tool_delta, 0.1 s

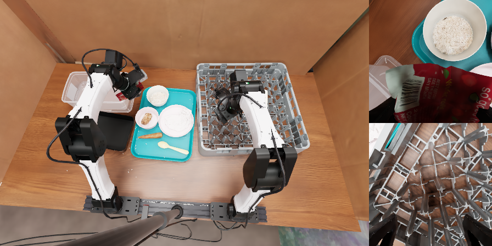R 185 706 347, -8 99 14, 82 -1 57, 66. L -230 714 479, 23 92 32, 63 11 -77, 59. Camera 872, 0 92 40, 100 -1 0

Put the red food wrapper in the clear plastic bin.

R500458500499498486494 L477463480512502474496
